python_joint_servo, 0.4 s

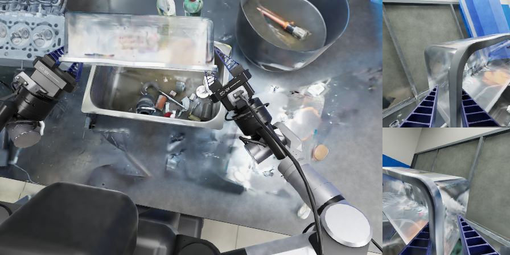R joints 113 -135 -98 -105 -74 -50 -97, 510 -154 341, 60 71 37, 64 -70 31, 38. L joints 112 123 88 -122 92 -58 120, 471 201 343, 74 -56 36, -46 -82 -33, 34. Camera 182 -169 874, 24 6 -97, 17 -98 -2
right.servo_j([1.972, -2.361, -1.719, -1.826, -1.285, -0.868, -1.695])
right.gripper.move(0.038)
left.servo_j([1.950, 2.151, 1.541, -2.122, 1.610, -1.011, 2.088])
left.gripper.move(0.034)

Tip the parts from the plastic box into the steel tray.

right.servo_j([1.875, -2.201, -1.726, -2.006, -1.393, -0.571, -1.513])
right.gripper.move(0.000)
left.servo_j([1.858, 1.997, 1.585, -2.246, 1.771, -0.696, 1.916])
left.gripper.move(0.000)
